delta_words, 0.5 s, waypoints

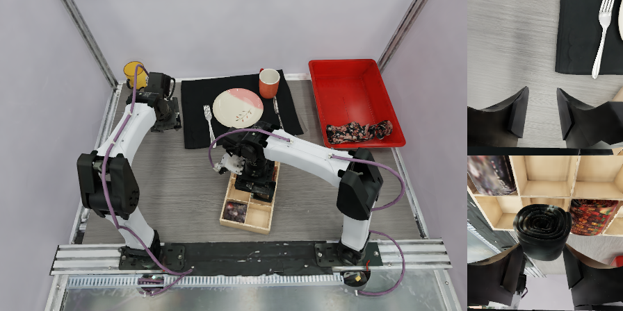R 84 793 327, -1 100 -8, 22 8 97, 56. L -234 765 540, -9 86 50, 98 0 18, 40. Camera 911, -1 87 48, 100 2 0

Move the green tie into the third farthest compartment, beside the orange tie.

R down 25 near 1 tipright 1 close 26 L right 0 tipaway 0 open 1
